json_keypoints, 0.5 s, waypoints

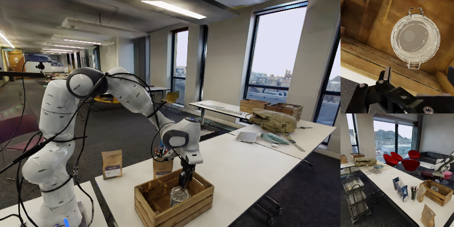R 510 -232 164, -2 0 -100, 91 41 -2, 86. Camera 14 -739 717, 58 77 -26, 80 -59 3
{"arm": {"points": [511.9, -231.8, 283.7, 461.3, -253.4, 164.6, 557.8, -209.9, 162.8]}}

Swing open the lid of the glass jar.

{"arm": {"points": [514.1, -232.6, 212.0, 464.1, -253.1, 92.4, 561.4, -210.2, 91.7]}}
